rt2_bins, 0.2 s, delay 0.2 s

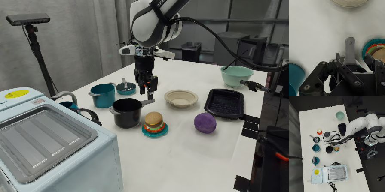R 640 -60 100, -2 1 -100, -89 45 2, 59. Camera 275 499 441, 49 -74 -46, -84 -54 -4

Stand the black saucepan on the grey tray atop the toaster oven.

0 128 128 122 129 127 129 85
